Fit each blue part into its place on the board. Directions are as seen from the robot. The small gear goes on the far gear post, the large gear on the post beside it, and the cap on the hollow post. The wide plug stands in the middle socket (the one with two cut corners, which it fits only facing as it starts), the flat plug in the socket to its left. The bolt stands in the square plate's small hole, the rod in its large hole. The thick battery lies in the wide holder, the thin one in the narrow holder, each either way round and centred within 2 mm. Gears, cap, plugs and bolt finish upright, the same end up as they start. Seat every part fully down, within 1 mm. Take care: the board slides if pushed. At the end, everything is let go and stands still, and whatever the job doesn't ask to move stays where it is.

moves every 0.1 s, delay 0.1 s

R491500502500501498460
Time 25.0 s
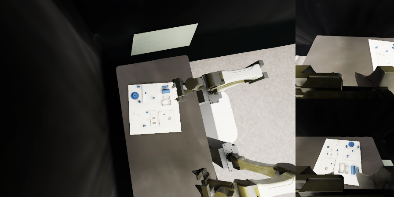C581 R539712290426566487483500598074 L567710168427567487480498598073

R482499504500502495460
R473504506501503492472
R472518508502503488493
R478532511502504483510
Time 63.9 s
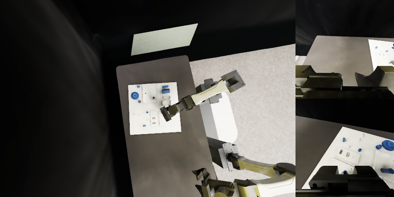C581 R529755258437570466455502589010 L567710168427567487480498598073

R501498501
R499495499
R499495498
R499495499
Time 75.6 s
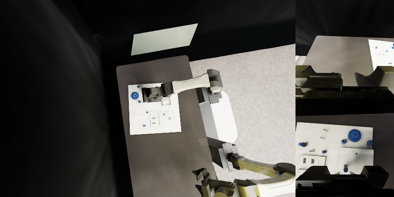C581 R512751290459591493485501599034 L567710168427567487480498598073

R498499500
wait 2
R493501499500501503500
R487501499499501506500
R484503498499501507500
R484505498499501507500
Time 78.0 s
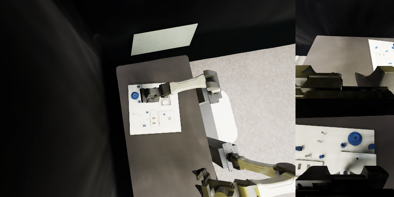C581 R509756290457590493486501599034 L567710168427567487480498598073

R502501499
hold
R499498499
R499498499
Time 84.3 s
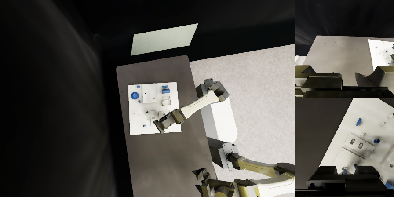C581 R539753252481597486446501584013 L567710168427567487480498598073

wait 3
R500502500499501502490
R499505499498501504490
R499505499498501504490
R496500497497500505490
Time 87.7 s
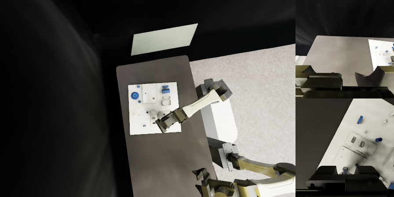C581 R540756252477596484446502584013 L567710168427567487480498598073

R492501495493500512490
R493502496491500514490
R494503497491500514490
R495504497492500513490
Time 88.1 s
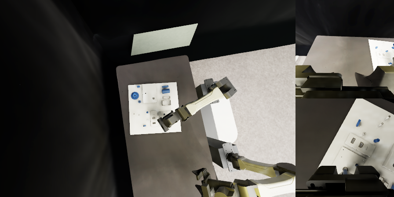C581 R541755253467592477446501584013 L567710168427567487480498598073

R495506497493500512490
R496508498494500509490
R497509498496500507490
R496509498497500505490
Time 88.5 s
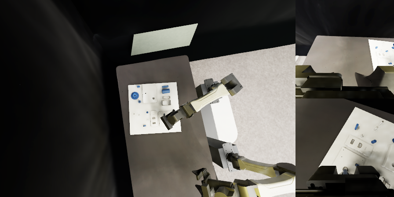C581 R541755253459587472446501584013 L567710168427567487480498598073

R496509498498500503490
R496509498
R498509499
R499509500
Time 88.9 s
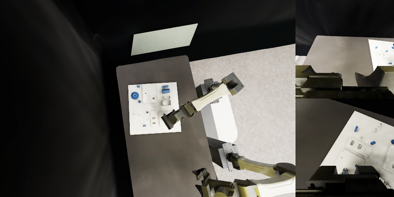C581 R540755252456585470446501584013 L567710168427567487480498598073

R500509500
R500509500
R500509500
R499498499499500501490
R498486498498500502490
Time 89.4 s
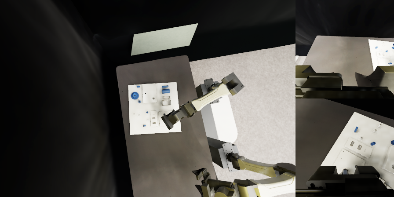C581 R540756252455584470446501584013 L567710168427567487480498598073

R497475498498500503490
R496467498497500505490
R496462498497500505490
R496457498497500505490
R496457498499500502490
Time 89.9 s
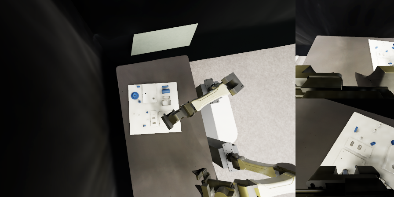C581 R540754252455584470446501584013 L567710168427567487480498598073

R496459498500500499490
R496467498503500495490
R498479499506500491490
R499491500507500488490
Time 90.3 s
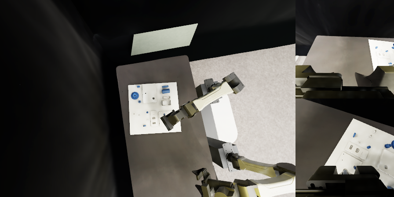C581 R537746251455584470446501584013 L567710168427567487480498598073

R500499501508500487490
R502505502506500490490
R500506501504500494490
R499506501502500497490
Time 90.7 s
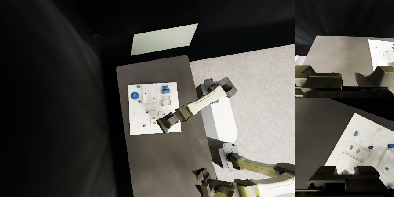C581 R536749250465591477446501584013 L567710168427567487480498598073

R500504501502500498490
R501503501502500498490
R501500502
R503501502502500497490
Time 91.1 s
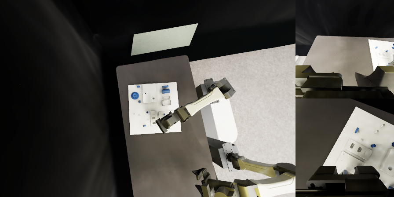C581 R536752250468592478446501584013 L567710168427567487480498598073

R505502504502500497490
R507503505503500496490
R508503506503500495490
R508502505503500496490
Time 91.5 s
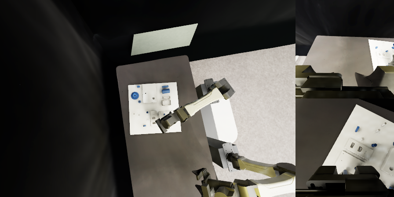C581 R537753250469593479446501584013 L567710168427567487480498598073

R507501504502500496490
R505499504502500497490
R505498503
R504498503
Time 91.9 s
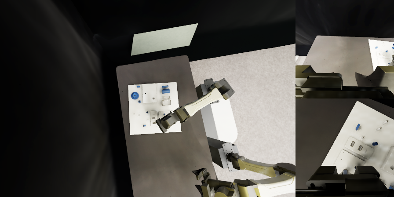C581 R538754251471593480446501584013 L567710168427567487480498598073

R503498503
R502498502
R500497500
R498496499
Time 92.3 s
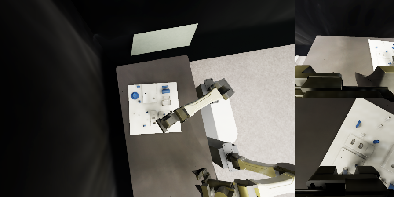C581 R540754252473595482446501584013 L567710168427567487480498598073

R497495498
R496495498
R496496498
R497498499
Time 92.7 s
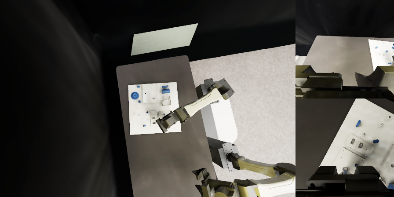C581 R539754252473595482446501584013 L567710168427567487480498598073

R498499499
R498499499
R498499499
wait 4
R500503500
R500506500500500499490
R500506500
R500508500
R500509500501500499490
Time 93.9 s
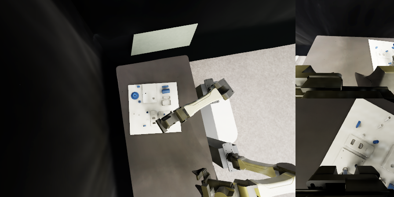C581 R539754252473595482446501584013 L567710168427567487480498598073

R500507500
R500506500
R500504500
R500503500
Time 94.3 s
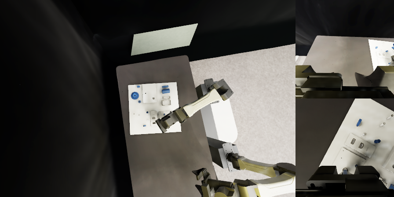C581 R539755252474595482446501584013 L567710168427567487480498598073

R500503500
R500503500
R500503500
R501503501
R502503501
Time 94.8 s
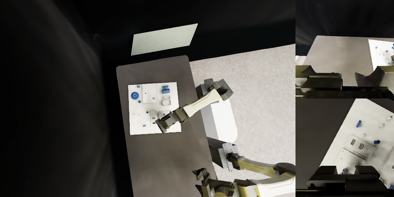C581 R539755251473595482446501584013 L567710168427567487480498598073

R503503501
R503503502
R503502502
R502502501
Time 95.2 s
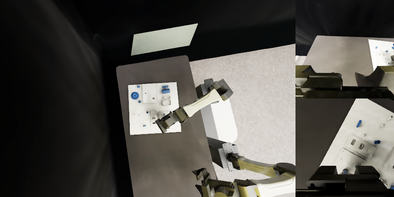C581 R539756252474595482446501584013 L567710168427567487480498598073

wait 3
R498500500
R497500499
R496500498499500501490
R495500497498500502490
R495500497496500505490
R497500498494500508490
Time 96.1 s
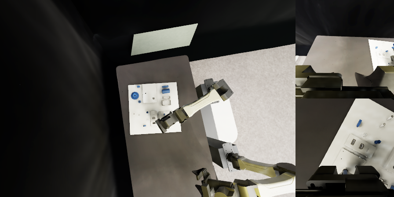C581 R539756252473595482446501584013 L567710168427567487480498598073

R499499500492500511490
R500498500491500513490
R501499501492500512490
R502498501493500510490
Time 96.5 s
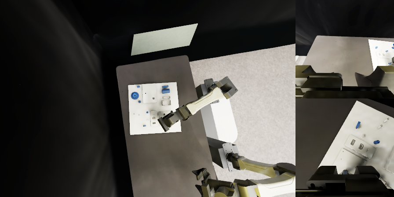C581 R539758252462589475446501584013 L567710168427567487480498598073

R502499501495500507490
R502500501496500505490
R502500501497500503490
R502500501
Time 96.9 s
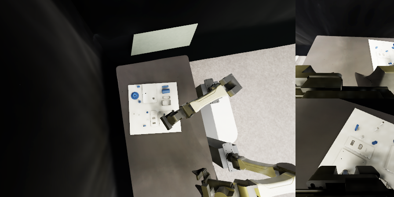C581 R539758252457586472446501584013 L567710168427567487480498598073

R502500501
R502501501
R502500501
R502500501
R502501501
R502501501
R501499501
R500498500
R500497500500500500524
R500496500500500500524
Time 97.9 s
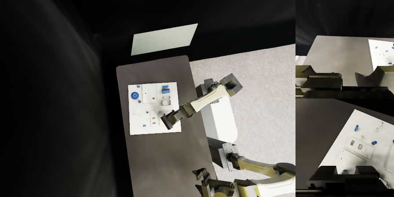C581 R539758252456585471446501584014 L567710168427567487480498598073

R500494500500500500522
R500492500
R499480500498500502500
R499468499497500504500
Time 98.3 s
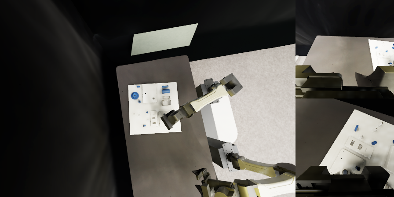C581 R539758252456585471446501584036 L567710168427567487480498598073

R499456499497500505500
R499444499496500506500
R496438497495500508500
R495439497495500508500
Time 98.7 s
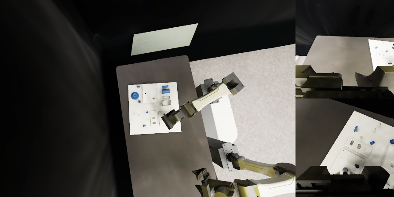C581 R540751252455584470446501584036 L567710168427567487480498598073

R485455507496504507512
R475469516497507506512
R475478519498508505507
R468484525498510504500
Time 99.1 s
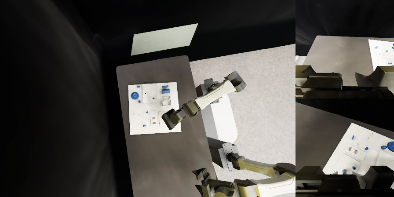C581 R535743253450581470449500586048 L567710168427567487480498598073

R462488526498511505500
R456493528498512505500
R463493521498509505500
R461488520498509507500
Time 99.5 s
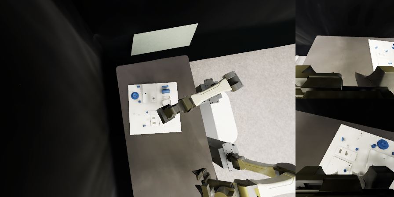C581 R528745261447581475457500590048 L567710168427567487480498598073

R457483520497509509500
R450480524496511510500
R457481521497509509500
R458483523497509509500
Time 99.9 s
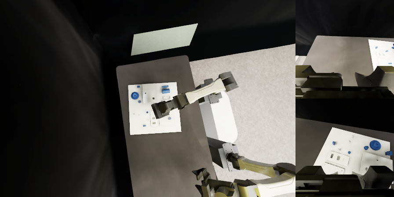C581 R517746268442579480467499594048 L567710168427567487480498598073

R458484523497509509500
R452485527497510509500
R460484523497509508500
R460484523497509509500
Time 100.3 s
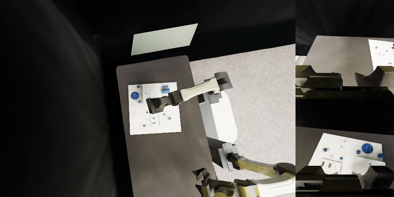C581 R507746275438577484475499597048 L567710168427567487480498598073

R459484523497509509500
R452485527497510509500
R460485524498508508500
R461486526498508508500
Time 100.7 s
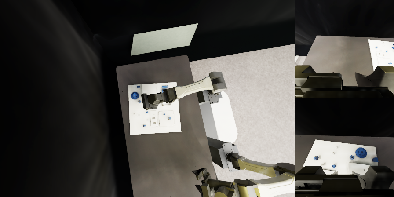C581 R497747280434574488483500598048 L567710168427567487480498598073

R461486526498507508500
R457486526498507508500
R455489531498507507500
R459492532499506505500
